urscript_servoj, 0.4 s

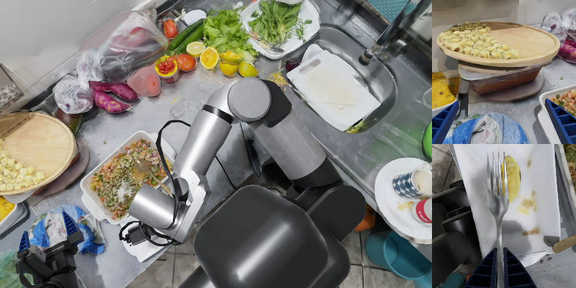R joints -118 -32 76 -114 76 -75 129, 214 72 117, 4 12 -99, 94 -34 0, 7. L joints -2 17 38 -136 -123 -70 -67, 434 321 163, 93 -24 -28, -25 -97 1, 102. Camera 123 -4 959, 20 -19 -96, -69 -73 0
servoj([-2.0559, -0.5633, 1.3291, -1.9919, 1.3227, -1.3099, 2.2451]) # right
rq_move(237) # right
servoj([-0.0344, 0.3027, 0.6604, -2.3664, -2.1506, -1.2296, -1.1670]) # left
rq_move(0) # left

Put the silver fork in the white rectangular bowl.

servoj([-2.0635, -0.5419, 1.3254, -1.9755, 1.3197, -1.3117, 2.2434]) # right
rq_move(255) # right
